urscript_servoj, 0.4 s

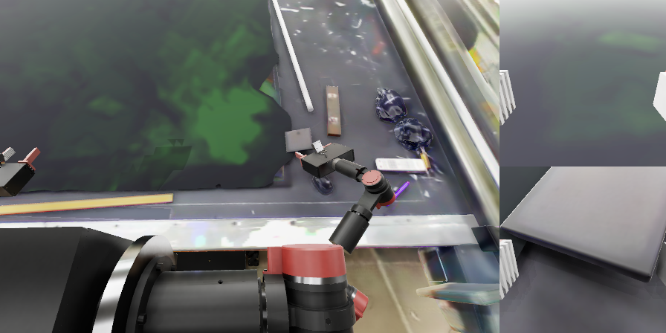R joints 101 -66 -53 -78 56 79 -65, 446 -521 34, 67 34 -66, 44 -90 -1, 70. L joints -51 -88 105 -141 29 34 -18, 397 413 142, 94 2 -33, 0 -100 -5, 70. Camera 36 -297 759, 43 -1 -90, -2 -100 0
servoj([1.7588, -1.1587, -0.9290, -1.3559, 0.9814, 1.3853, -1.1352]) # right
rq_move(0) # right
servoj([-0.8816, -1.5336, 1.8257, -2.4674, 0.4982, 0.5901, -0.3209]) # left
rq_move(0) # left

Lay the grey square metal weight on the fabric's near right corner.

servoj([1.6965, -1.2912, -0.8521, -1.4749, 0.9793, 1.2890, -0.9829]) # right
